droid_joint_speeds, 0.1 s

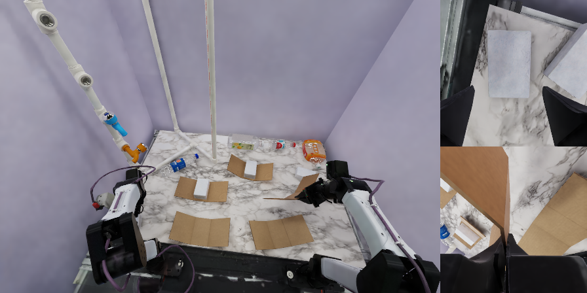R joints -5 69 56 -52 -13 55, 261 -261 157, 42 19 -89, -75 -48 -45, 3. L joints 25 72 41 -52 -37 -78, 149 457 78, -16 59 -79, 97 26 -1, 86. Camera -130 58 851, 68 4 -73, 7 -100 2

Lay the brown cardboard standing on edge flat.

[0.41, -0.06, -0.31, 0.39, 0.24, 0.61, 1.00, 0.00, 0.00, 0.00, 0.00, 0.00, 0.00, 0.03]
